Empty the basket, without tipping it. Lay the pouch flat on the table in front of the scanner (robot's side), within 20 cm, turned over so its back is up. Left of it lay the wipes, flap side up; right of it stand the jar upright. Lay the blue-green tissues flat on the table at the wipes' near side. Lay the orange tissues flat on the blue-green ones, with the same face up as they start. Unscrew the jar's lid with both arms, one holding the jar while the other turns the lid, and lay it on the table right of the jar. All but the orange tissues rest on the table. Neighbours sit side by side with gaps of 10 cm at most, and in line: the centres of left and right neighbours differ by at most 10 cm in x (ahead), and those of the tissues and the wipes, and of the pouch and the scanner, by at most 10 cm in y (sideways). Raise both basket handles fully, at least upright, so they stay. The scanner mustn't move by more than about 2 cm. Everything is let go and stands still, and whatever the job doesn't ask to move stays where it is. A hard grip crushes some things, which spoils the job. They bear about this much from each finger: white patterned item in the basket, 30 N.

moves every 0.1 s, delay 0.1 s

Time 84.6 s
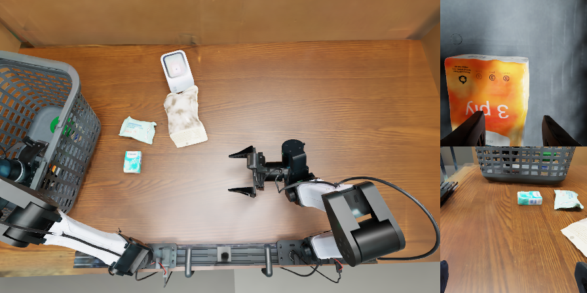C574 R509702285402518502502502600097 L372715283523597509595479477037

L501504498
L501504498
L501504498
L501503499
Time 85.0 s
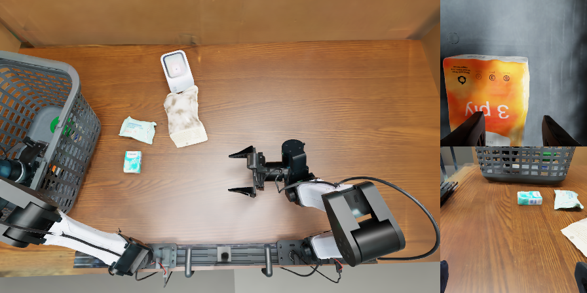C574 R509702285402518502502502600097 L372715283524597509595479477037

L500503499
L500502499
L500502499
L500502499
L500502499
L500502500
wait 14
L500501499
L501504498
L503507497
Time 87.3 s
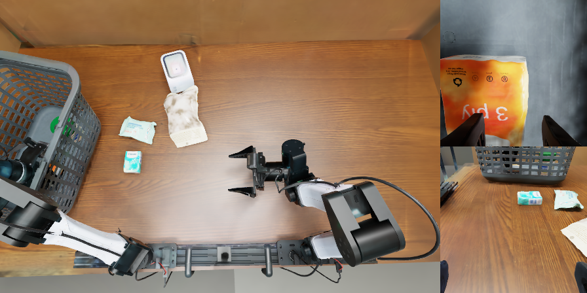C574 R509702285402518502502502600097 L372716283524597508595478477037

L504509496
L504508496
L504507496
L503505496
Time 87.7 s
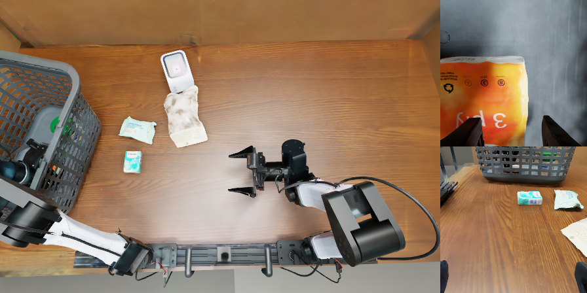C574 R509702285402518502502502600097 L373718282524597509595479477037

L503504496
L503504497
L503504497
L503504496
L503504496
L503504497
L503504497
L503504496
L503503497
L501500499
L499497501
L499492501500500500495
L497489502500500500495
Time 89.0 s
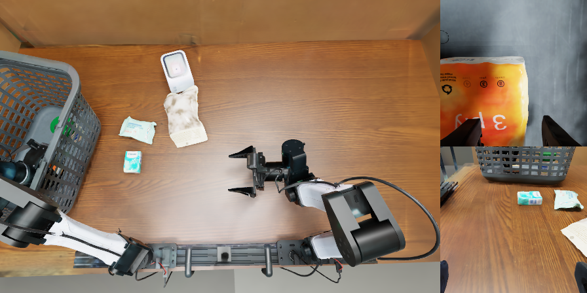C574 R509702285402518502502502600097 L373718282524597509595479477036

L498482502500500500495
L496476503501500501495
L493470506503500503495
L492468507504500504495
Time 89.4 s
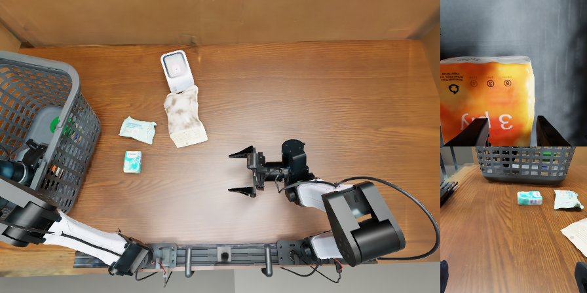C574 R509702285402518502502502600097 L374716281526596506594476477028

L493454509506500503495
L495440511507499502495
L501427523516497504495
L509422533525495505495
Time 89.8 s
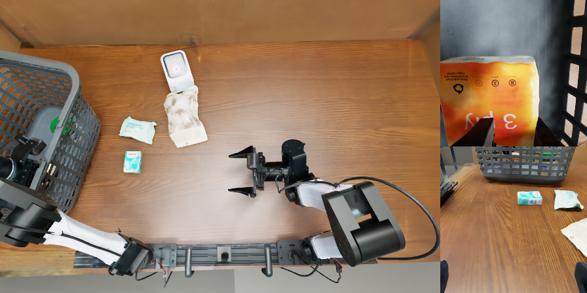C574 R509702285402518502502502600097 L373704282527596506594475477023

L519413540533494505495
L523399545539493507508
R501500500501500500500 L527393547541494507500
R501500500 L530393548542495505500
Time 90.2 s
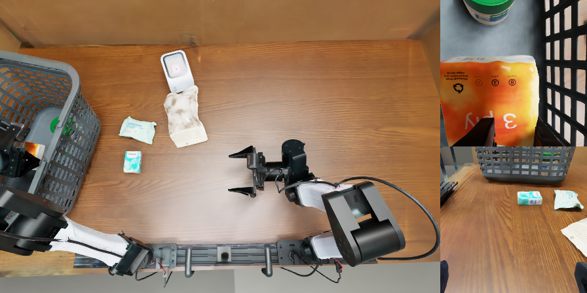C574 R509702285402518502502502600097 L376685291521593531597485479022

R497497506507499500500 L537398545541497501500
R494493512513498501500 L544401540540499498500
R488483527525498502500 L557407536539502494500
R482477538534497503500 L569413531538504491500
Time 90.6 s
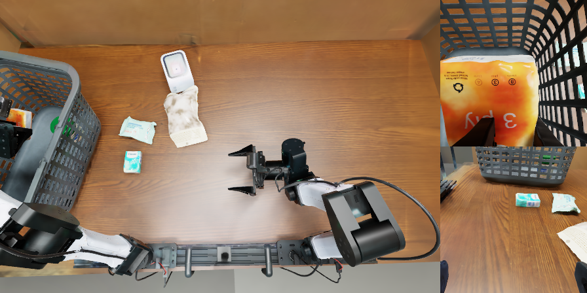C574 R508699288401516503501491600097 L383657307513573567598501480022

R478474542539497504500 L584434524533509486500
R476475541540498504500 L592452518528512483500
R476475539540499505500 L596474512523515481500
R476474538539499505500 L596488506519517480500
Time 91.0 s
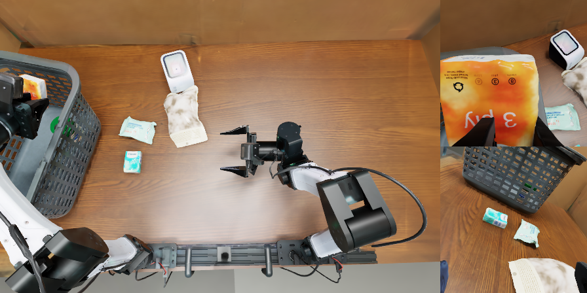C574 R501689301400507504500449586097 L406645317524546585595505470022

R476474536539500505500 L594502499514518481500
R475473534539501506500 L591510495510519482500
R475473531539502506500 L587518492508519483500
R475474530538503507500 L583522491507519484500
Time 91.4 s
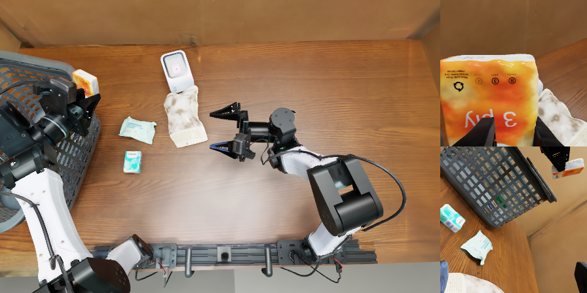C574 R495679310400498503503420560097 L431650321543530585589501455022

R477475527536503507500 L579525488506518486500
R478477525532503507500 L576527487505518487500
R483484519523503506500 L565522486505516489500
R487490514515502504500 L553517487504513491500
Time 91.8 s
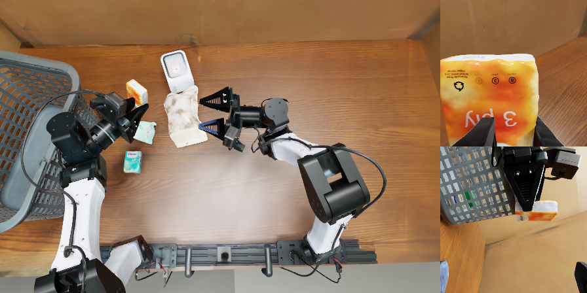C574 R488668318401488500512403522097 L459662320564513575576499435022

R491497510507502502500 L536512492503509494500
R493500508504502502500 L525508494502506496500
R494502506 L513501496501503498500
R495504506 L507497496
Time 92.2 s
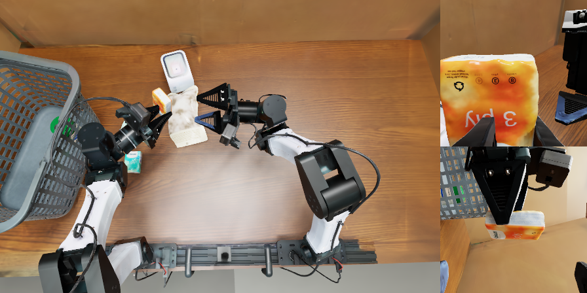C574 R487666319401486499513402515097 L468666318571507570570499429022

R495504506 L504495497
R495504506 L504495496
R496503505 L504495496
R498500504 L504495496
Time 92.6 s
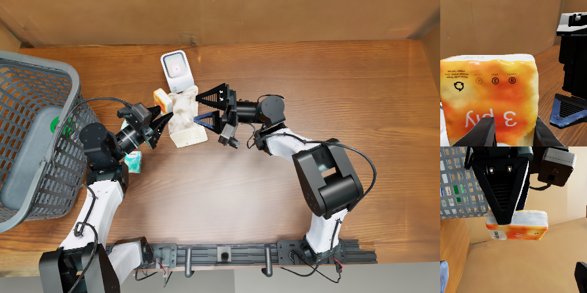C574 R486667319401486500514402515097 L469667318571507570570498429022

R499499503 L503495497
L502495497
L501494497
L501494497
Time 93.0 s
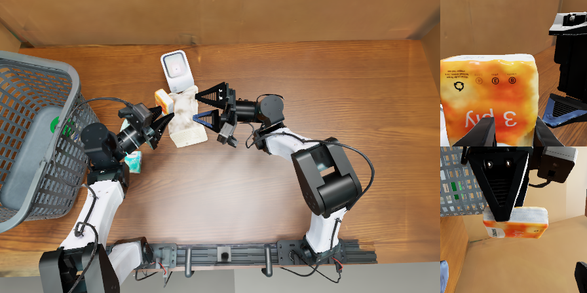C574 R486667320401485501515402515097 L470667318571507570570497429022

L501495498
hold
hold
hold
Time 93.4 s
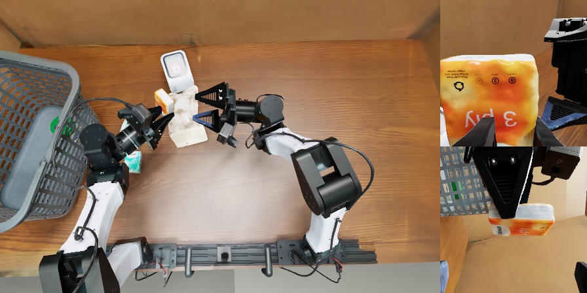C574 R486667320401485501515402515097 L470665318572506570570498428022

R491495500500501500500
R481490501501502500500
R471487501
R466484502502503501500
R466486502502503501500
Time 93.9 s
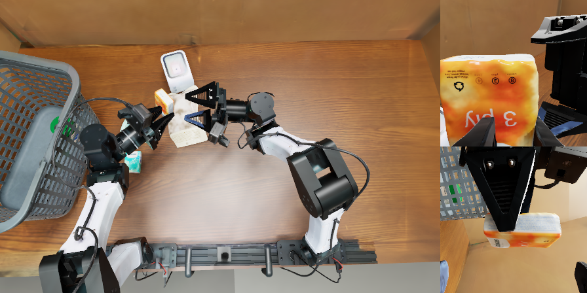C574 R478666320401486501514402515097 L470665318572506570570499428022

R467490503501502501500
R476497504499502500500
R483501504498501499500
R493502503498501499495
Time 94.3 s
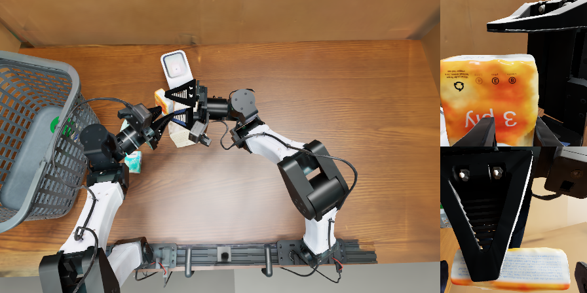C574 R467662319401485501515402514097 L470665317572506570570498428022

R497501502499501499495
R500502502499501499491
R500502502499500499491
R500501501499500499491
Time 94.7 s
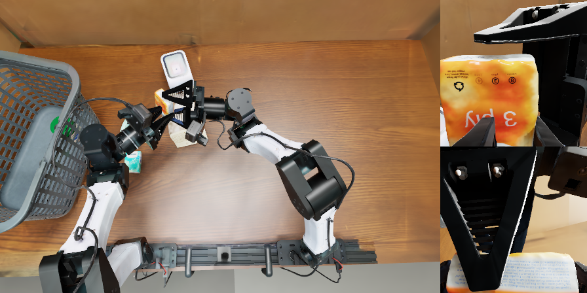C574 R466662320401485501515402514086 L470665317572506570570498428022

R500501501499500499491
R500501501499500500491
R500500500499500500491
R500500500499500500491
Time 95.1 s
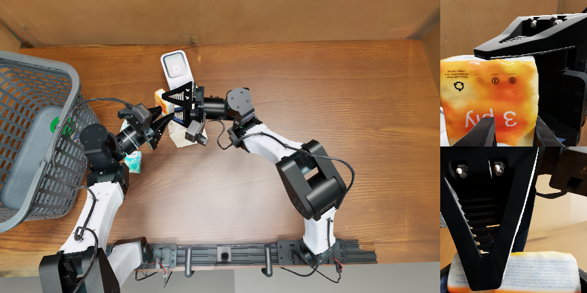C574 R466662320401486501514402515074 L470665317572507570570498428022

R500501500499500500491
R500501500499500500491
R500501500499500500495
R500501500499500500495
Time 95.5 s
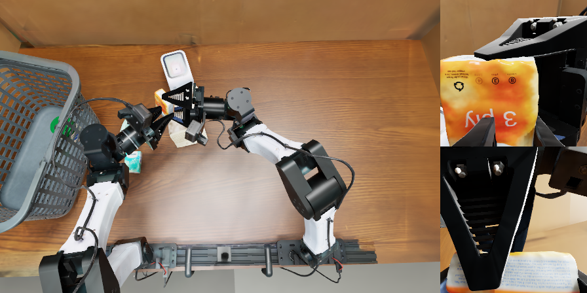C574 R466662320401486501514402515071 L470665317571507570570498428022

R500501500499500500495
R500501500499500500506
hold
hold
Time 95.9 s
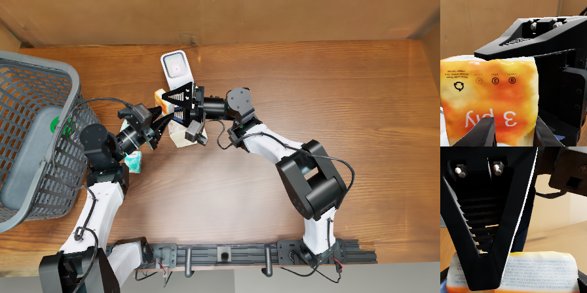C574 R466662320401486501514402515071 L470665317571507570570498428022

L501500498501500500514
L503500496501500500510
L500500493501501500500
R500501498 L496500491
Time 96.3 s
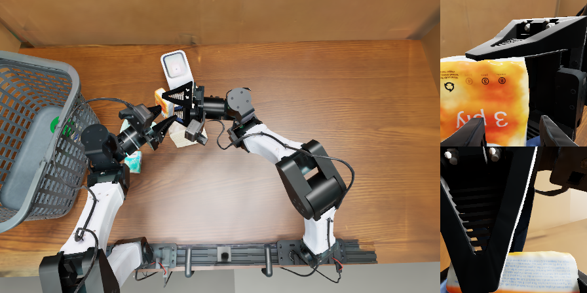C574 R466662320401486502514402516071 L470665317572506569569498428033

L491499485501502500500
L487498479501503500500
R502501502 L483498477501503500500
R504501506 L481498477
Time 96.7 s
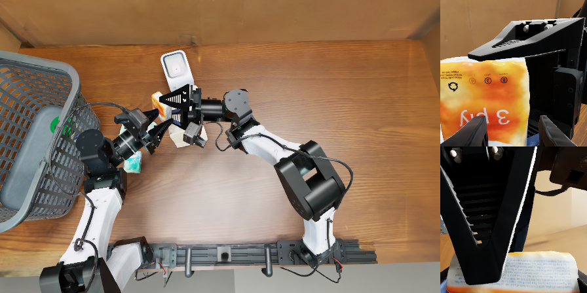C574 R464662317401486498514402516071 L467665313572506569570498428033

R506501508501503500500 L482500481
R506500509501503500500 L486501485501501501500
R502500503 L494507490
R498500497 L497508494
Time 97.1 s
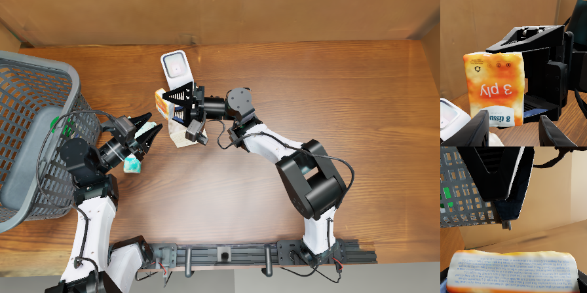C574 R466663320401486502514402516071 L462662309571505570570499429033

R497500496 L498508496
R497500496 L498508496
R498500497 L498508497
R499500498 L498508497
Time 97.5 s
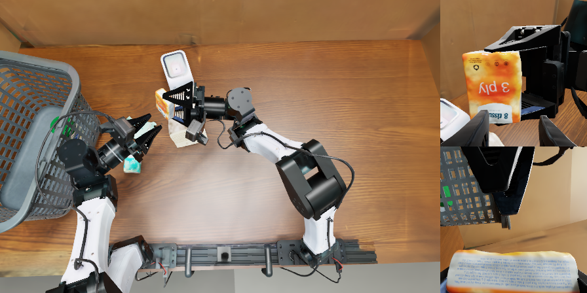C574 R466663320401486502514402515071 L462663308572505570570499428033

R499499498 L499506498
R499500498 L500505499
R499500498 L500503500
R499500498 L499502500
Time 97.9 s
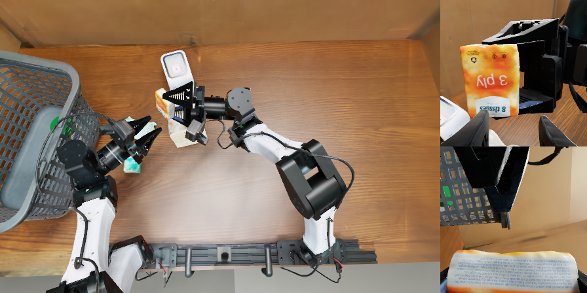C574 R466663320401486502514402515071 L462664307572505569569499428033

R499500498
R499500498
R499499498
hold
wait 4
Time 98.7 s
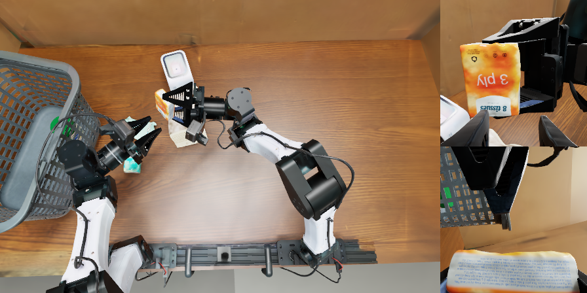C574 R466663320401486501514402515071 L462664307572506569569499428033

hold
L501499505499500500536
L502497509499500500536
L503493515500501501516
L503486520
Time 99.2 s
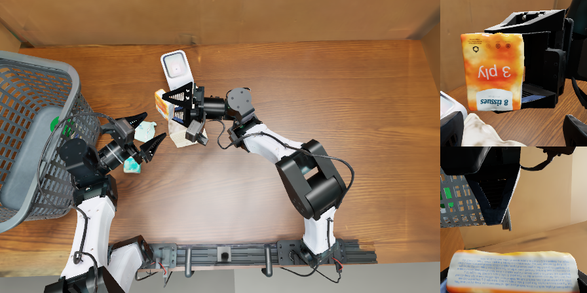C574 R466663320401486501514402515071 L461667308573508568569495428068

L504482523503501502500
L505482524503500502500
L510485524503500502500
L514487525504499502500
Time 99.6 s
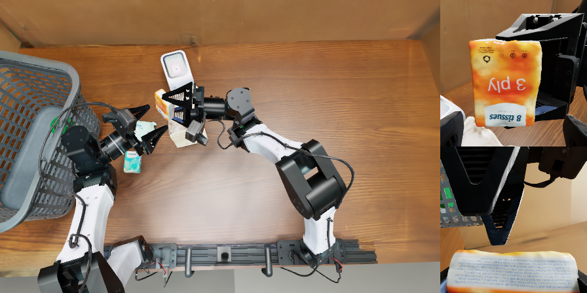C574 R466663320401486501514402515071 L463666314574509566567493426068

L514488521504499502500
L511486517505499502500
L506484512505498501500
L504483509506499501500
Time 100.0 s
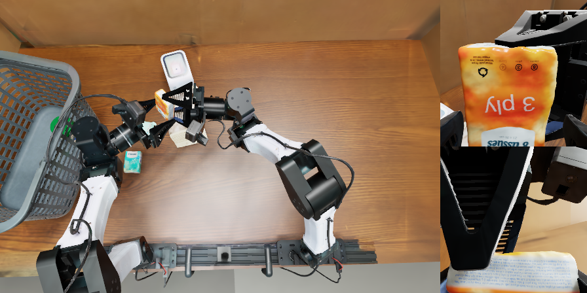C574 R466663320401486501514402515071 L467667318575510565566493425068

L502484508505499501495
L502484507505499501495
L502484507505499501494
L502484507504499501494
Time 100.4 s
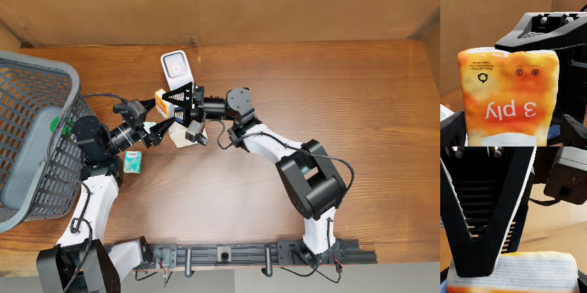C574 R466663320401486501514402515071 L468666319575510565566495425062

L501488505504499500494
L500493503502499500494
L500498502500499500494
L500499501499500500494
